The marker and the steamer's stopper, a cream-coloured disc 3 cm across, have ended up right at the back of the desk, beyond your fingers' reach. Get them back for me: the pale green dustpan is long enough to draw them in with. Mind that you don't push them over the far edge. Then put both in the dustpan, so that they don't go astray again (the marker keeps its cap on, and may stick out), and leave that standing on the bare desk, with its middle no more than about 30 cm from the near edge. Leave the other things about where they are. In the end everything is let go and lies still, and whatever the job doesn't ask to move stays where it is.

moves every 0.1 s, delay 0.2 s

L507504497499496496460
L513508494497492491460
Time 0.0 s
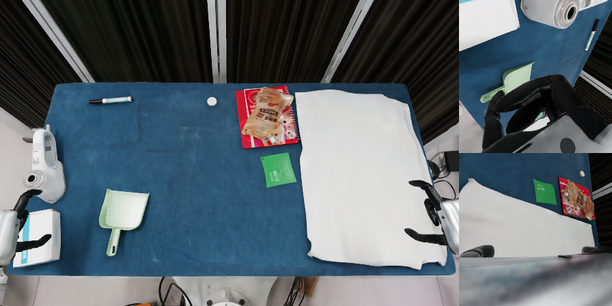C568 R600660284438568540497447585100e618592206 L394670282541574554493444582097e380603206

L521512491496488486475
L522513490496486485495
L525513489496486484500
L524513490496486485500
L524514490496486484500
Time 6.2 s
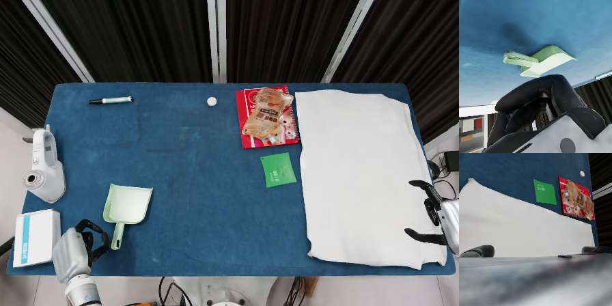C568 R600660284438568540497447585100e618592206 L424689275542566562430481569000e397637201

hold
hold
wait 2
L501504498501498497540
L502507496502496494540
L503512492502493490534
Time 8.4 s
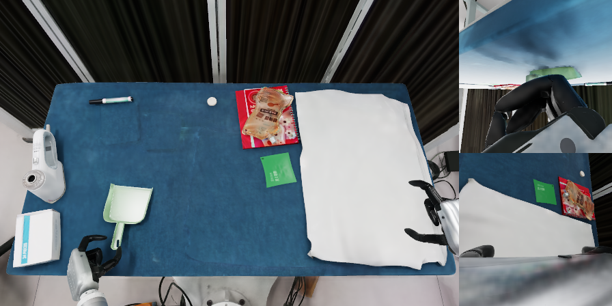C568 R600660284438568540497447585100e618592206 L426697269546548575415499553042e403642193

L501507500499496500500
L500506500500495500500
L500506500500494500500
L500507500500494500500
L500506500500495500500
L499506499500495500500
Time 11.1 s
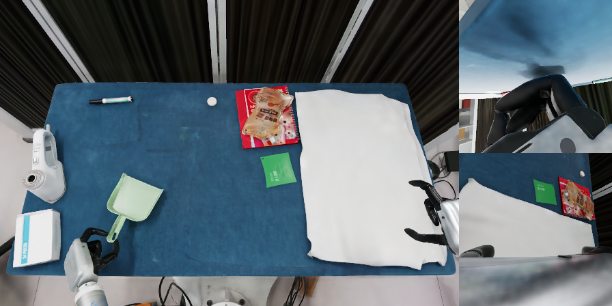C568 R600660284438568540497447585100e618592206 L426695273547554570421491561021e400640199

L501471529503511517490
L502472530503510517490
L504472530503510517490
L505473531502510517490
L506474531502509517490
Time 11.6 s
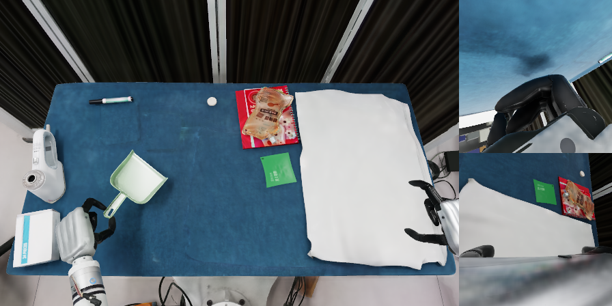C568 R600660284438568540497447585100e618592206 L427681287541568561444466576021e396635212

L508475532501510517490
L510476532501510517490
L511476533501510517490
L512478533501510517490
L513479532501510517490
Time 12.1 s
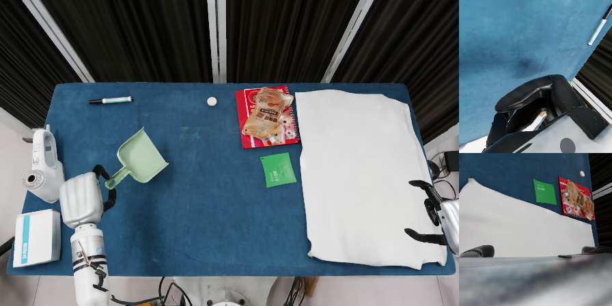C568 R600660284438568540497447585100e618592206 L430670301529578556469453582021e395629226

L514480532500510517490
L509487520500506510490
L510487520501507510490
L512488525499509515490
L510488520500507510490
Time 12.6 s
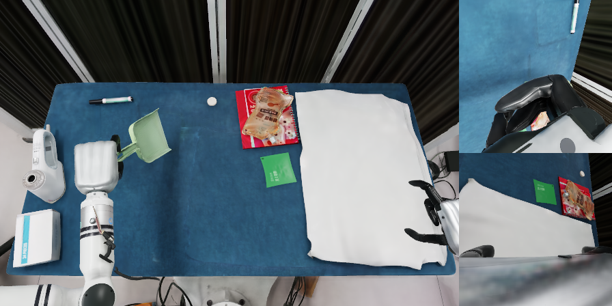C568 R600660284438568540497447585100e618592206 L436662316515584551498448586021e397618240

L511488520501507510490
L514489525499509515490
L512489519500507510490
L512490519501507509490
L515491524499509514490
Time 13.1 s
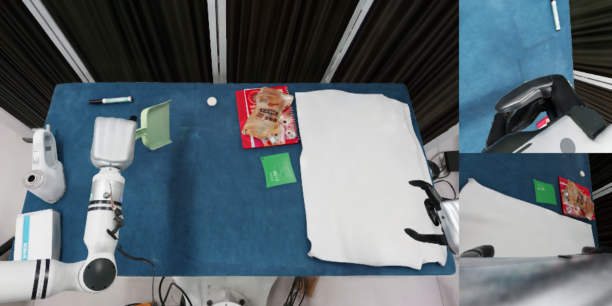C568 R600660284438568540497447585100e618592206 L443657326503587549521452585021e400608248

L521489529499512517490e515471519
L521489530500513516490
L521493529499513517490
L521494528499512517490
L524495527499512517490
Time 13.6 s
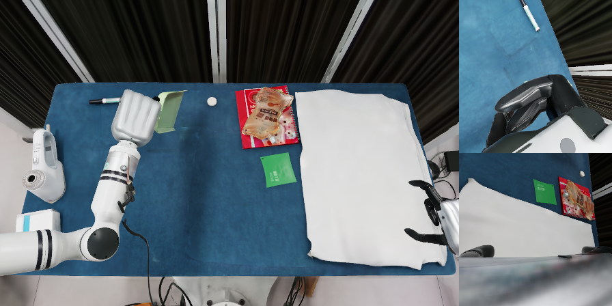C568 R600660284438568540497447585100e618592206 L452653339490587548547462579021e406597255

L524497527499512517490
L525500526499512517490
L525501526499512517490
L526504524499513517490
L527505524499513517490
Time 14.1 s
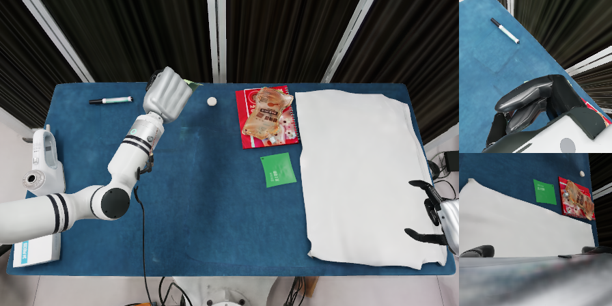C568 R600660284438568540497447585100e618592206 L464652352475583550572481567021e416589261

L527508523499512517490
L528509523499512517490
L517507513499508510490
L514508511499506508490
L514509513499507509490
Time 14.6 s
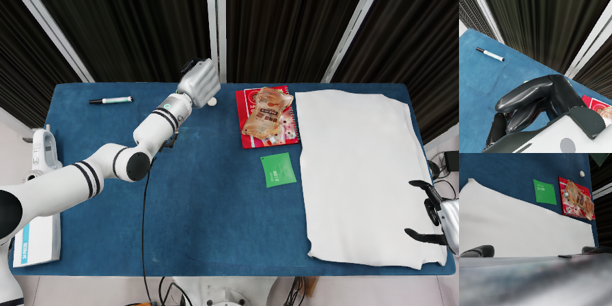C568 R600660284438568540497447585100e618592206 L476655362464576554586504551021e427589265

L517510512499507510490
L510507508499504506490
L509507505499503504490
L506508505500503504490
L505509504500503504490
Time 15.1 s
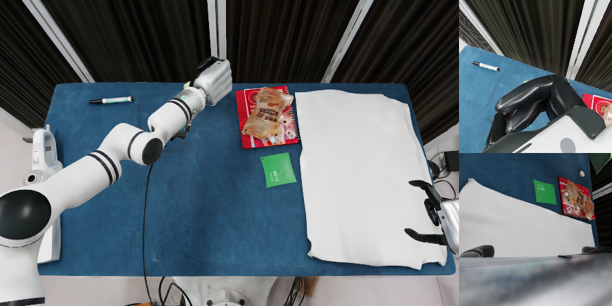C568 R600660284438568540497447585100e618592206 L483658368459571558589517541021e433596267

L504508503499502502490
L504507503499501501490
L504507503499501501490
L504507502499501502490
L504508502498501502490
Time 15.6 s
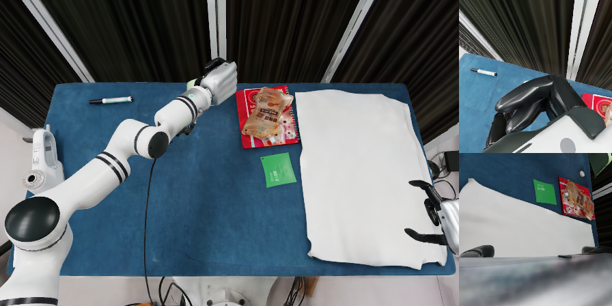C568 R600660284438568540497447585100e618592206 L486661370458568560590523537021e435605266

L503504502
L502503500
hold
hold
hold
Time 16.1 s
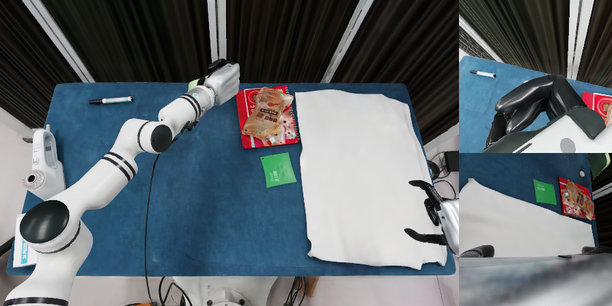C568 R600660284438568540497447585100e618592206 L487663371457568560590526535021e438609265

L497512499
L495523499500499501490
L495528498
L498523498
L494511494494500497490
L490503490490502496490
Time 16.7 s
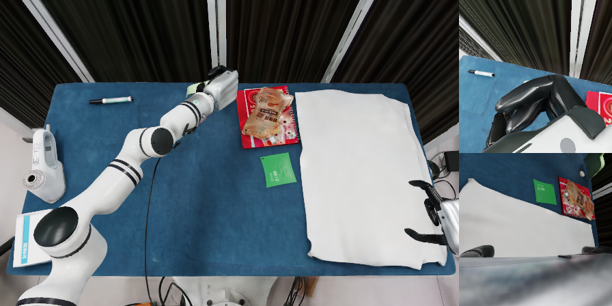C568 R600660284438568540497447585100e618592206 L486670371456566561589527536021e440614264

L483497485488507498490
L480497479486508497490
L479497474488510498490
L481498471490512499490
L483499469492514499490
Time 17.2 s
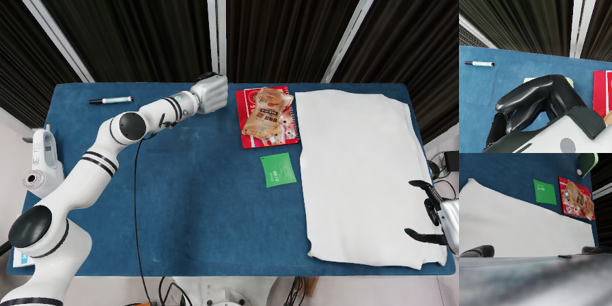C568 R600660284438568540497447585100e618592206 L480670364465579551593528523021e433612264

L484500468493514499490
L485501468495513499490
L486501468497513500490
L488501471498510500490
L490501474498508500490
